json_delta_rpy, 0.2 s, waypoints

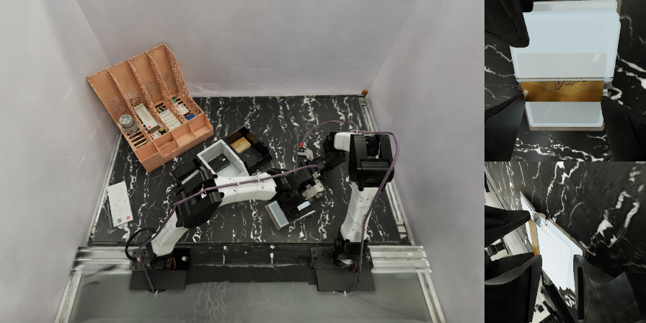R 247 -199 28, -26 75 -60, 28 -54 -79, 36. L 178 -140 33, 16 -37 -92, -91 -41 0, 84. Camera -182 10 962, 51 1 -86, 0 -100 -2

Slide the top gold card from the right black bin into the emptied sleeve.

{"right": {"position": {"x": -3.7, "y": 2.0, "z": -1.1}, "rotation": {"roll": 0.2, "pitch": 0.5, "yaw": 0.0}, "grip": 0.41}, "left": {"position": {"x": 5.7, "y": -16.4, "z": -0.2}, "rotation": {"roll": -2.3, "pitch": -0.9, "yaw": 0.0}, "grip": 0.86}}
